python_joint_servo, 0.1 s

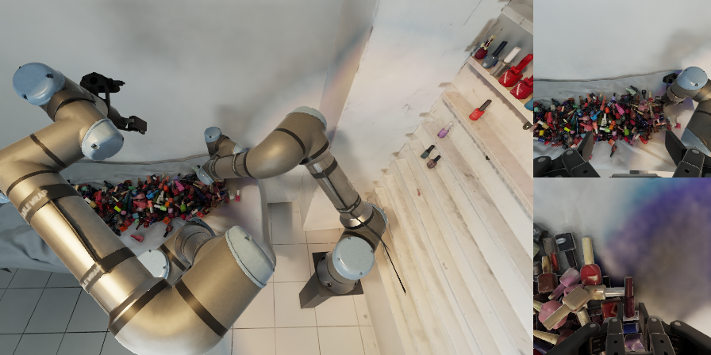R joints -39 -136 -86 -48 92 59, 530 157 130, -3 1 -100, -13 -99 0, 23. L joints -45 -52 -111 -85 71 43, 370 366 628, 49 2 -87, -2 -100 -3, 87. Camera -188 -29 1145, 57 -4 -82, -6 -100 0
right.servo_j([-0.672, -2.380, -1.502, -0.843, 1.598, 1.026])
right.gripper.move(0.023)
left.servo_j([-0.787, -0.907, -1.930, -1.484, 1.231, 0.745])
left.gripper.move(0.087)

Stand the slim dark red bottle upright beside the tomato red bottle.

right.servo_j([-0.683, -2.400, -1.481, -0.844, 1.596, 1.016])
